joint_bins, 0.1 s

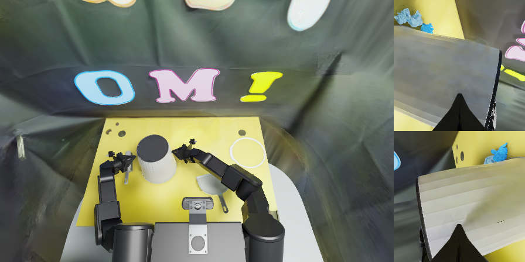R joints -45 6 64 -63 -128 -16 16, 527 138 217, 40 84 -37, -19 -32 -93, 0. L joints 16 -31 8 71 99 17 -65, 497 362 220, 64 -68 -37, 31 -21 93, 0. Camera -102 -6 1347, 56 1 -83, -1 -100 -2

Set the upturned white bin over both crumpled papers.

128 128 128 129 128 128 128 0 128 128 128 128 128 128 128 0
